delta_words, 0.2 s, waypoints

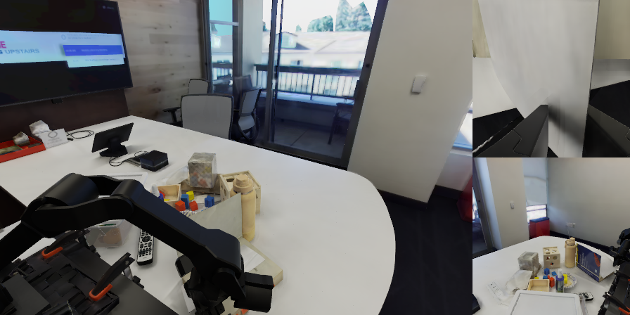R -90 537 339, -27 88 40, 50 48 -72, 14. Camera 644, 0 43 90, 100 1 0

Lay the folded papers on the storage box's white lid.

R left 7 up 36 away 7 tipaway 0 close 14
